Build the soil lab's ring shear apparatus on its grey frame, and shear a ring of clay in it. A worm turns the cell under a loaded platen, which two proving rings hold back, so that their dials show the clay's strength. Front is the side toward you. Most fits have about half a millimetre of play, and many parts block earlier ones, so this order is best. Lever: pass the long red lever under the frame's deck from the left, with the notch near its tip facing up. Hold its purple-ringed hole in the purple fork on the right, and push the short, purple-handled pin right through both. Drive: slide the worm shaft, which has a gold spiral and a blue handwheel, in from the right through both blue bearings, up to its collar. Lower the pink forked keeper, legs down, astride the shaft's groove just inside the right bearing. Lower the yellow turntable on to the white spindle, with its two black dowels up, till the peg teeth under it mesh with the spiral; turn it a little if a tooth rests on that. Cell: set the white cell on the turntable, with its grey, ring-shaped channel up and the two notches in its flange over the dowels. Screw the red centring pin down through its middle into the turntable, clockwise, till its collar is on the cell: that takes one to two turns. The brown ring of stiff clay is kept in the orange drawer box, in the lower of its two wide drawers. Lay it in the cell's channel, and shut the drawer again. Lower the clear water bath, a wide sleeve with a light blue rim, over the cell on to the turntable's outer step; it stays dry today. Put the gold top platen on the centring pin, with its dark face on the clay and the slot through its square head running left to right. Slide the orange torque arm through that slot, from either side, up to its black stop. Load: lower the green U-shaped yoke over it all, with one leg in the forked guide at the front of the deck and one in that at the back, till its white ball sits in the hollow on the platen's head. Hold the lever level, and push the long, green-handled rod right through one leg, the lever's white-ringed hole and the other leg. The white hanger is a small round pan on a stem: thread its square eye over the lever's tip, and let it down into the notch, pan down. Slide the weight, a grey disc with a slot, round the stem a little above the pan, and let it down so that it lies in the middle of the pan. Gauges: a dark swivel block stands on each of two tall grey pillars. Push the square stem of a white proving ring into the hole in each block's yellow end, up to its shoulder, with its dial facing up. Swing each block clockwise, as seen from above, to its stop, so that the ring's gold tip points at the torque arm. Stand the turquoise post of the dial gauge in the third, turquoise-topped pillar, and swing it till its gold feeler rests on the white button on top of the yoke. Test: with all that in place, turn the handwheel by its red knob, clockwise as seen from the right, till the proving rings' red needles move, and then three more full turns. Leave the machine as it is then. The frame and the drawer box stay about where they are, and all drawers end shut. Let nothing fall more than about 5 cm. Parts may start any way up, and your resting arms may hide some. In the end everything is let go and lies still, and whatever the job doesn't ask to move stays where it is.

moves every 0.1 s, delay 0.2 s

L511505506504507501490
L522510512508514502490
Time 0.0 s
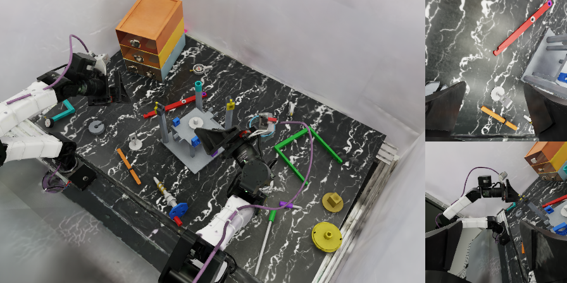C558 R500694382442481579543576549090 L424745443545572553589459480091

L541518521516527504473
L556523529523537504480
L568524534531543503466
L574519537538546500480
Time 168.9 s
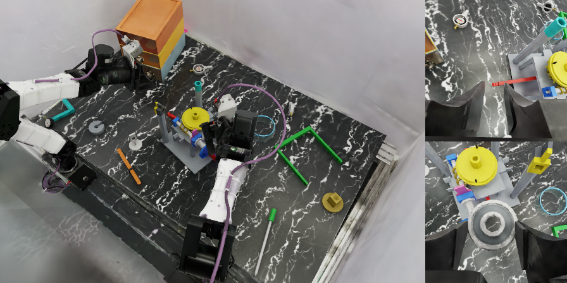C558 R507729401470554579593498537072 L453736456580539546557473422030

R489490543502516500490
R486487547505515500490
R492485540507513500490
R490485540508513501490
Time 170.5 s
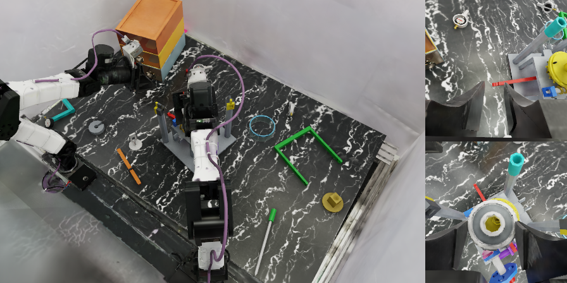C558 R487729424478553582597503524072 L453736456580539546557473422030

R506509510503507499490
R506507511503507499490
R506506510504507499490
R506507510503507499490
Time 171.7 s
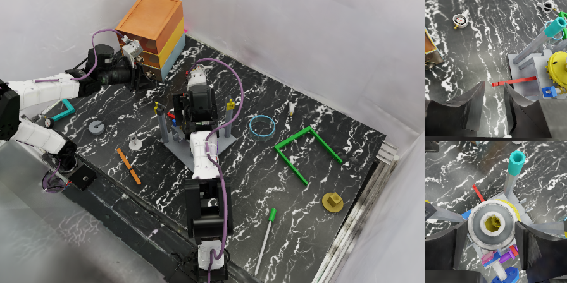C558 R487731425479552583597503522072 L453736456580539546557473422030

R504498504502503499490
R501497502
hold
hold
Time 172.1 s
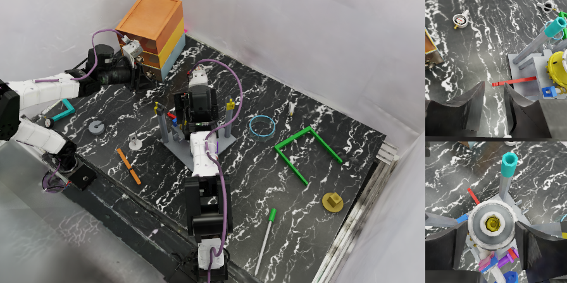C558 R489732427484550585598502518072 L453736456580539546557473422030

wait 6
R500502499
R500503498
R500505498
R500505498
R500503500
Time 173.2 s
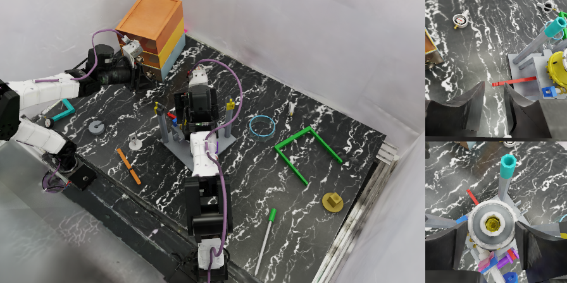C558 R489732427484550585598501517072 L453736456580539546557473422030

R500501501501501499490
R500502502
R500503501
R500504501
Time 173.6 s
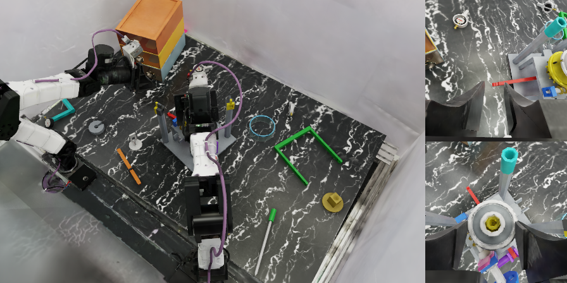C558 R489734426484551585598501518072 L453736456580539546557473422030

R501505501
R501505501
R501506501
R501507501
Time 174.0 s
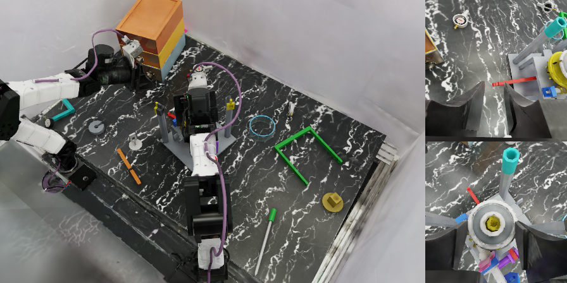C558 R488734426484550585598501518072 L453736456580539546557473422030

R501508501
R500508500
R500508500
R500509501
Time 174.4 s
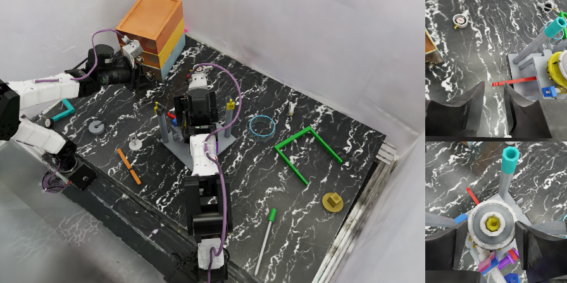C558 R488735426484550585598501517072 L453736456580539546557473422030

R500511501
R500512501
R501510501
R500507500
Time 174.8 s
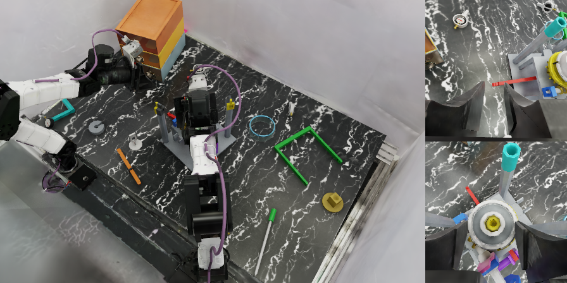C558 R488737427485550586599501517072 L453736456580539546557473422030

R500505500
R500504500
R500504500
R500504500
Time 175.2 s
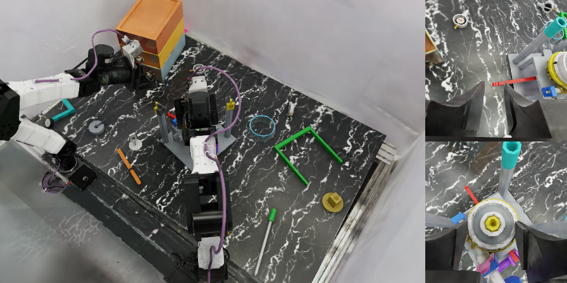C558 R488738427485550585599501517072 L453736456580539546557473422030

R500503500
R500503500
R500502500
R500502500
R500502500
R500502500
R500502500
R500502499
R500502499
R500502499
R500502499499500500515
R500502499499500500515
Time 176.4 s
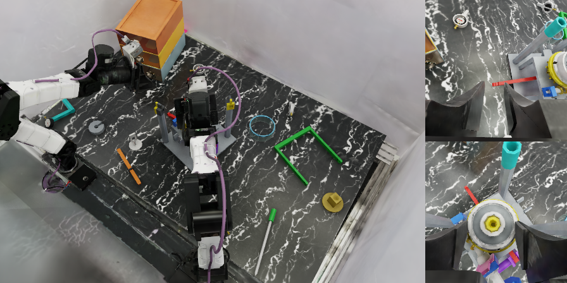C558 R488738427485549586599501517072 L453736456580539546557473422030

R500502499499500500514
hold
R500497499
R500497499
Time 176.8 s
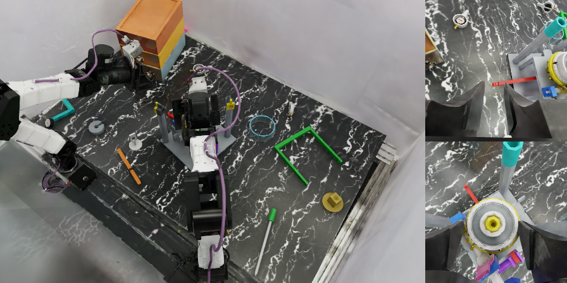C558 R488739427485550585599501517085 L453736456580539546557473422030

R500497499
R501487495
R502478491
R502471488
R502461489503500501500
R502463494505500501500
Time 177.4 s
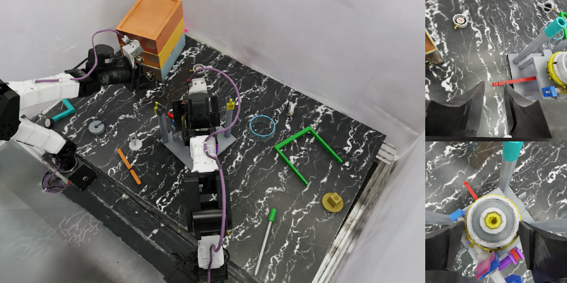C558 R488740425485553583599501517085 L453736456580539546557473422030

R502469499505500501500
R502475503505500500500
R502478504504501500500
R502477505505501500500
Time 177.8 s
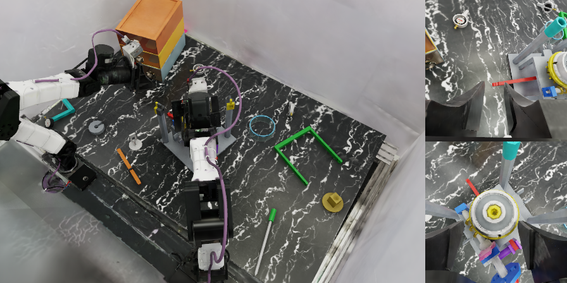C558 R489736422485553583599501517085 L453736456580539546557473422030

R502476506505501501500
R501477506506500501500
R501483503504500501500
R500491501
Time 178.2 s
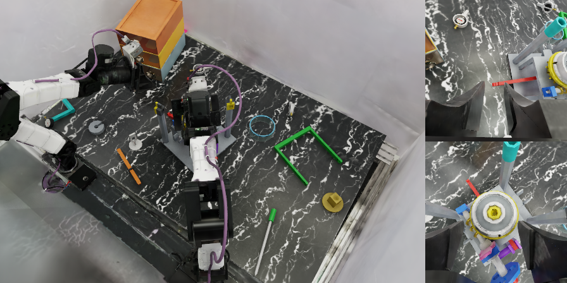C558 R489734423485553584599501517085 L453736456580539546557473422030

R500498500
hold
R500503500
R500503500
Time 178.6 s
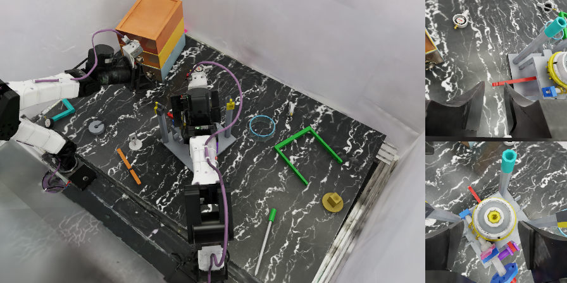C558 R489730423485550585599501517085 L453736456580539546557473422030

R500503500
R500503500
R500503500
R500503500
R500503500
R500503500
R502505487494502498495
R505507475488504497495
R509511453479506493486
R513509436474508490489
R513514423471507485481
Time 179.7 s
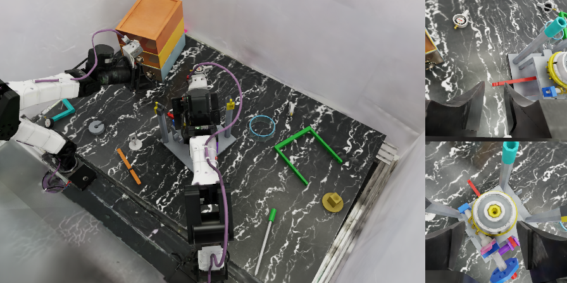C558 R489733420486556582599501517080 L453736456580539546557473422030

R513524415468505482488
R515539412465504478481
R518551411462503475488
R522558410460501471482
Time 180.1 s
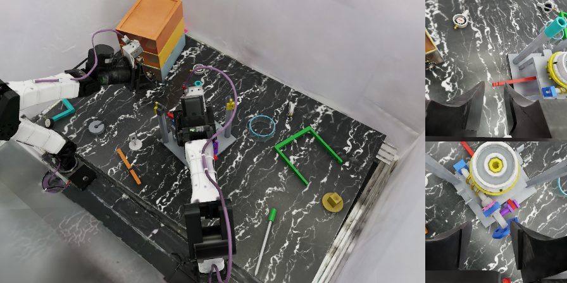C558 R490735402495574567599494514059 L453736456580539546557473422030

R526562408459500469489
R531557409459498467493
R535553410459496466500
R535545418461495469500
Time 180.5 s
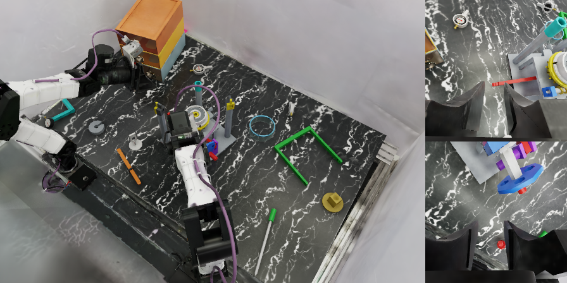C558 R492748380512591540595478521040 L453736456580539546557473422030

R535535424464494472500
R531523438470494478500
R527516449475494482500
R522509463481496486500
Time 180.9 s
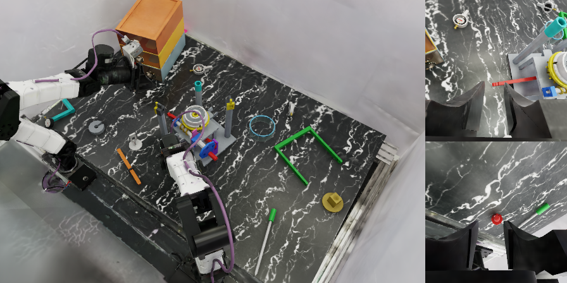C558 R498761360532594511587467536040 L453736456580539546557473422030

R518505473486496489500
R516502479489497491500
R515500481491497491500
R514501481491497491500
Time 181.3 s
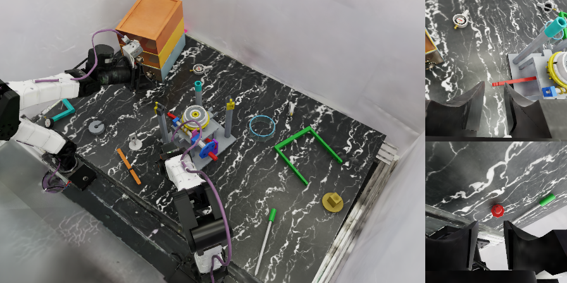C558 R500764354537593501585466541040 L453736456580539546557473422030

R515501481491497491500
R513500483492497492500
R509499489494498495500
R504499495497499497500
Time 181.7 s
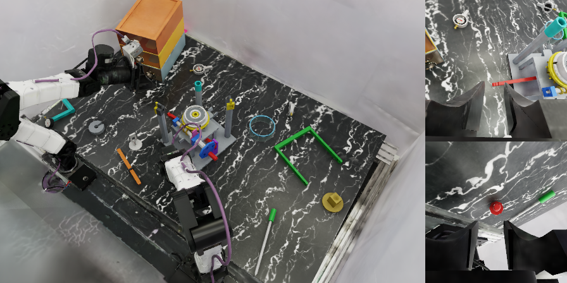C558 R502764351541591498583464543040 L453736456580539546557473422030

hold
hold
hold
hold
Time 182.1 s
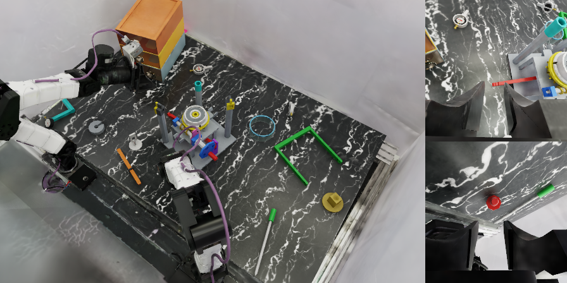C558 R504764349545589495581462546040 L453736456580539546557473422030

hold
R502499499499499509500
R504499498498499517500
R507497496501495529500
R508494497505492540500
R504493501512487542500
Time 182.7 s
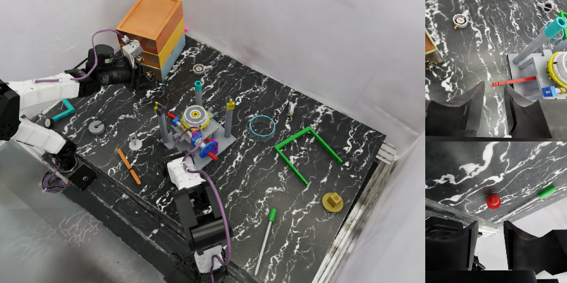C558 R506764347540591492582468548040 L453736456580539546557473422030

R499494506517482540500
R494497509518480532500
R492498511518481525500
R490499514514485517500
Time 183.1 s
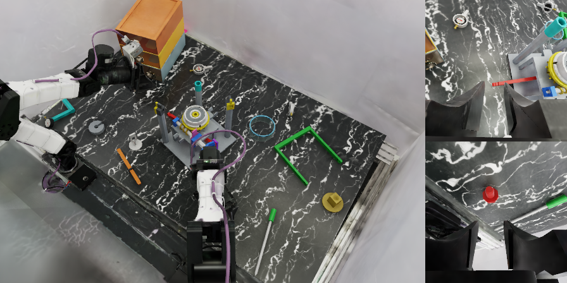C558 R512761344509600500587492549040 L453736456580539546557473422030

R490499515511489512500
R490499514509493508500
R492499513508496506500
R494499512507498506500
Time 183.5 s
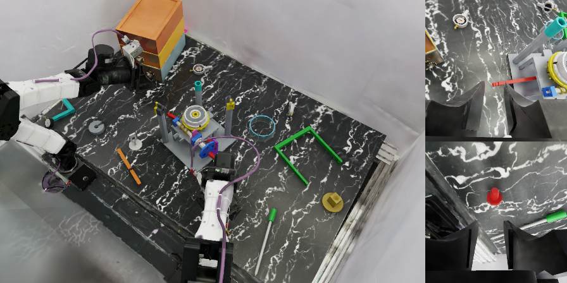C558 R511761344495600508581500559040 L453736456580539546557473422030

R494499512507499505500
R495498511506500504500
R497498508505500503500
R498499504503500502500
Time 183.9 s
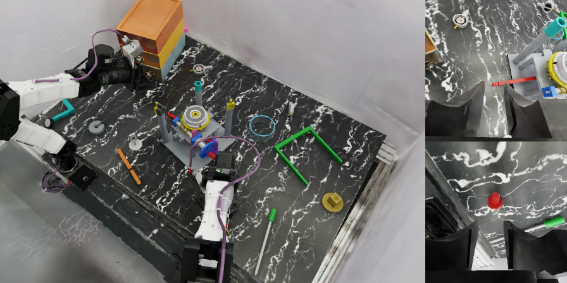C558 R510761345491599510580500561040 L453736456580539546557473422030

hold
hold
hold
hold
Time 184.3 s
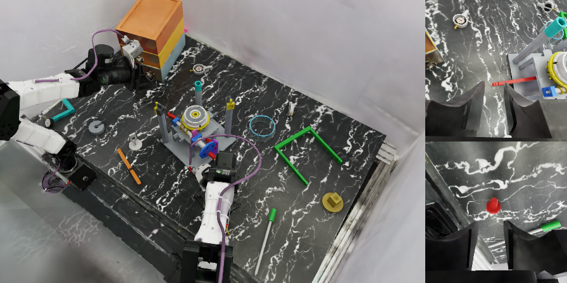C558 R509761347489598515579500561040 L453736456580539546557473422030

hold
R500511500499501500506
R500521501499502500506
R500529502499502500506
R500532504
R500527507
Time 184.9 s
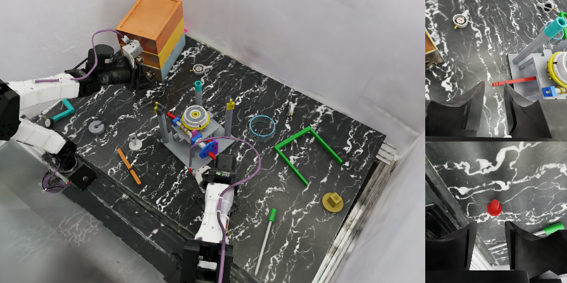C558 R509764346489598514579501561045 L453736456580539546557473422030

R501524509503502499500
R501518509503502499500
R500515508502502499500
R500509506
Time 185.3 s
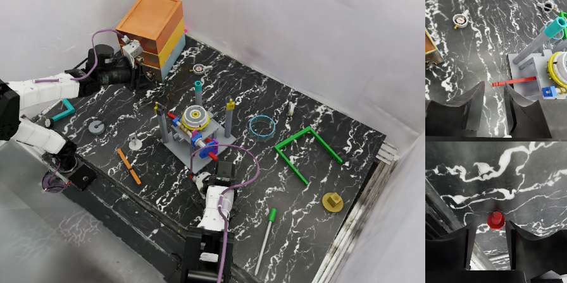C558 R509773346488599512579502561046 L453736456580539546557473422030

R500505505
R500502503
R500502501
hold
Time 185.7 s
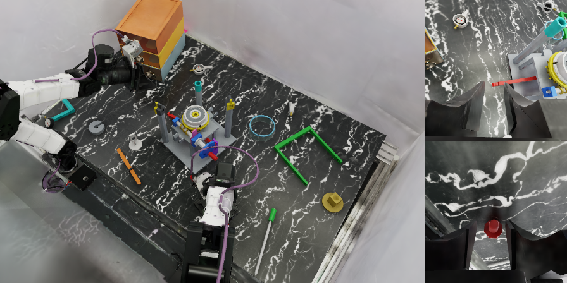C558 R509775347489598515580500560046 L453736456580539546557473422030

hold
R500502499499502500460
R501501499499502499460
R501500500500501499465
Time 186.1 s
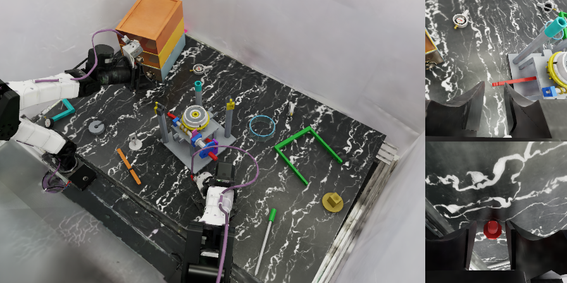C558 R509776348489598515580500560041 L453736456580539546557473422030

R501500500500500499488
R501500500500500499488
R500500500500500500488
R500491500
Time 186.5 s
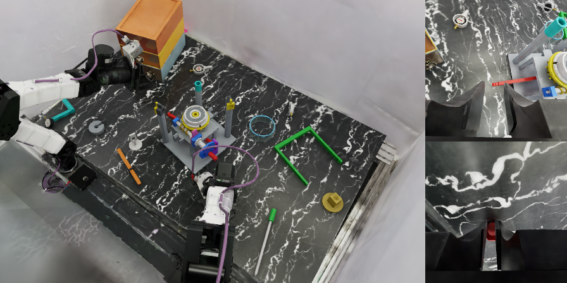C558 R509776348489598515581500558014 L453736456580539546557473422030

R500482500
R500476500
R500470503
R501475505
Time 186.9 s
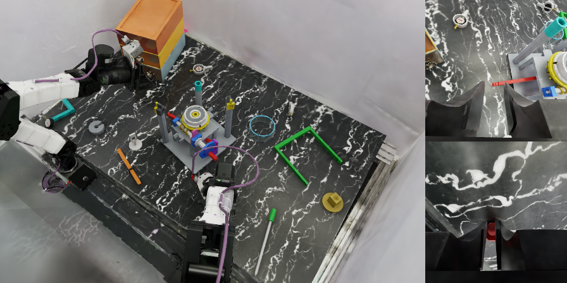C558 R509775347489599513581501558014 L453736456580539546557473422030

R500482503
R500489501
R500490502
R501490504
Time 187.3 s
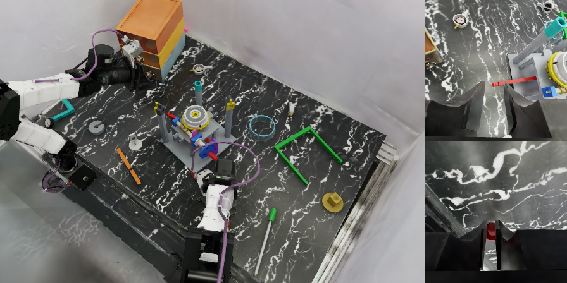C558 R509771347489599513581501558014 L453736456580539546557473422030

R501490505
R501491505
R500493504
R500497502
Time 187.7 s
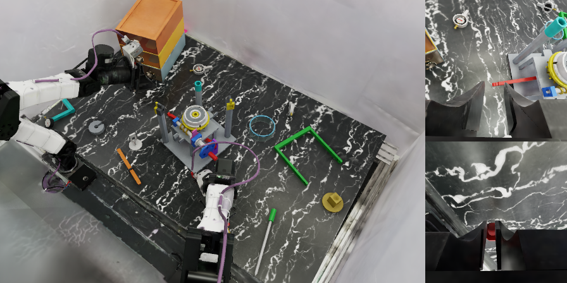C558 R509770347489599513581501558014 L453736456580539546557473422030

hold
hold
hold
hold
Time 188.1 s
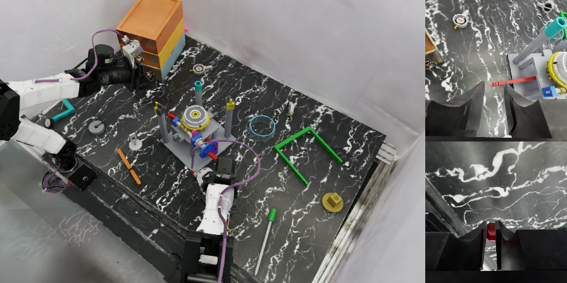C558 R509768348489598514581500558014 L453736456580539546557473422030

R495491509505498503490
R490482517509497507490
R483466532518497513490
R477455543524497518490
R474447551527498522490
R472444556528498524490
R472443561527498525490
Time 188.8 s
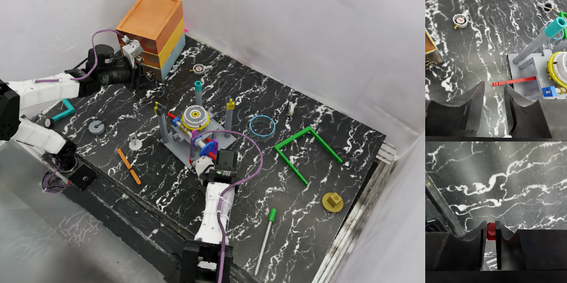C558 R506759356480593530580498560014 L453736456580539546557473422030

R473441564527497525490
R475440568526496525490
R476441570525495524490
R478443573523493523490
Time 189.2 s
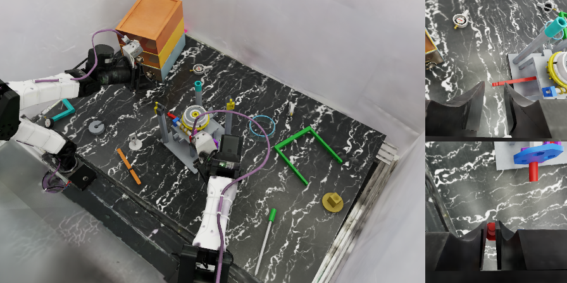C558 R499742372462578550579500561014 L453736456580539546557473422030

R479444575523491522490
R480448579523489521490
R480453581523487520490
R480462578522486519490
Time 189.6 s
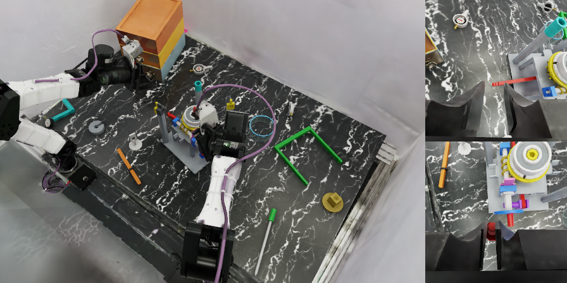C558 R494728392446558560576503565014 L453736456580539546557473422030

R480469574521485517490
R482478561519486515490
R483482551517487513490
R485488535514489510490
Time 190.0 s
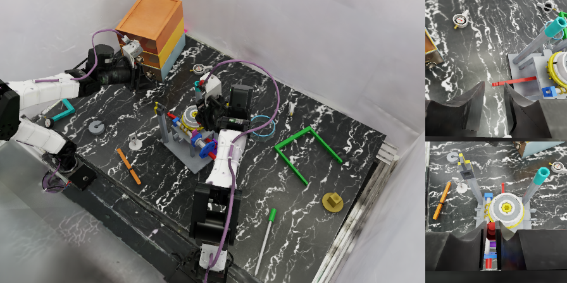C558 R491721415432539562569504572014 L453736456580539546557473422030

R487493524512491507490
R490499513510493505490
R491504508508495503490
R492507504506496502490
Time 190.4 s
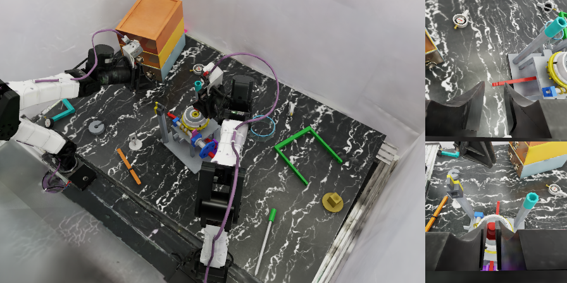C558 R489721426425527560563503577014 L453736456580539546557473422030

R493512501503496502490
R494515499500497502490
R494516499500497502490
R494515498499497502490
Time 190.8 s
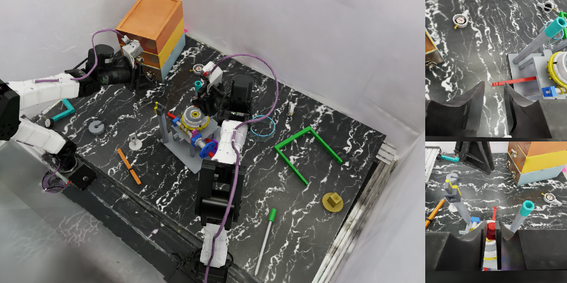C558 R488720427424523560562498579014 L453736456580539546557473422030

R494513498499497502490
R495511499499498502490
R495510499
R495510498
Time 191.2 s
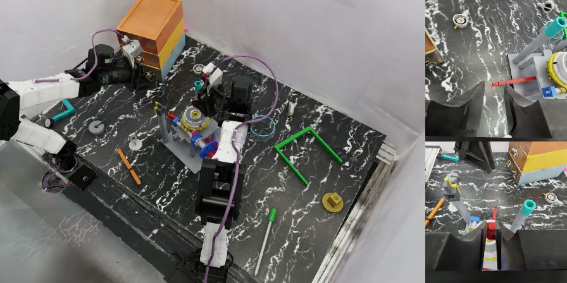C558 R488721427423523560561499579014 L453736456580539546557473422030

R495510498
R495510498
R496507499
R498502500
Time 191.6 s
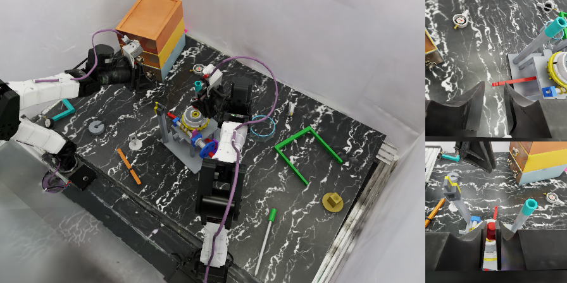C558 R487722427423523560561499579014 L453736456580539546557473422030

hold
R500498500
hold
hold
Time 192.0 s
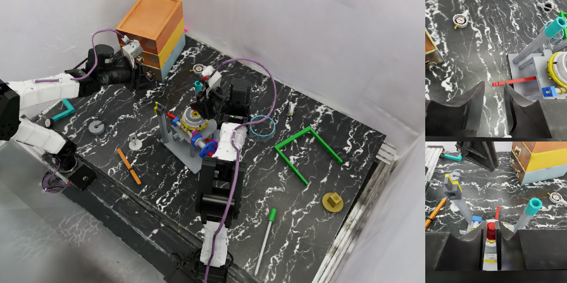C558 R486724427422522559560500580014 L453736456580539546557473422030

hold
R500501500
R500502500500500499490
R499504499
R499505499499499498490
R499507499
R499507500
R499507500
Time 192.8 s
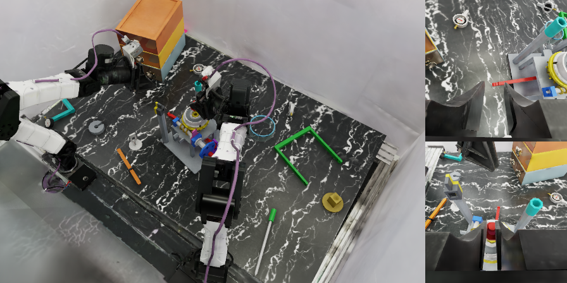C558 R486724427422522558560500580014 L452736456580539546557473422030

R500508500
R500509500
R501510500
R500511500
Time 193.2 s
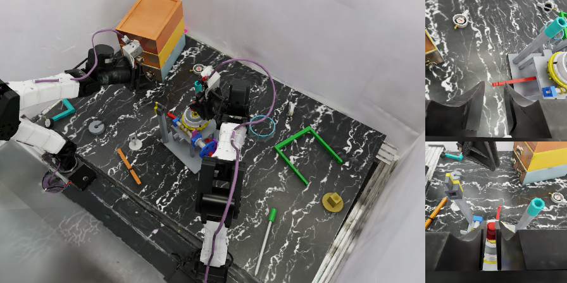C558 R486724427422523558559501580014 L452736456580539546557473422030

R501510501
R501508501
R501506502
R501504501
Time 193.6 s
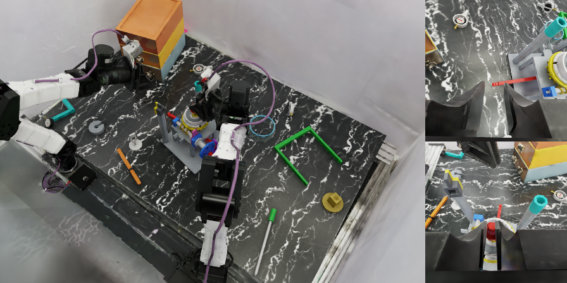C558 R486726427422523557559502580014 L452736456580539546557473422030

R501503501
R501504501
R501504501
R501503501
R501503501
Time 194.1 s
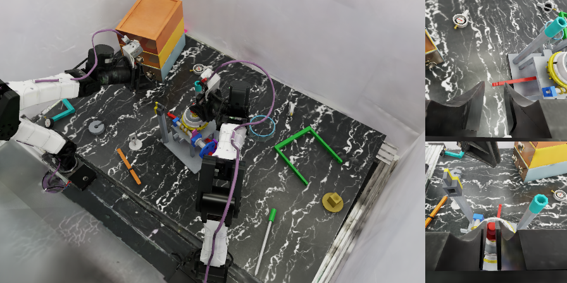C558 R486727427422523557559502580014 L452736456580539546557473422030

R500501501
hold
hold
hold
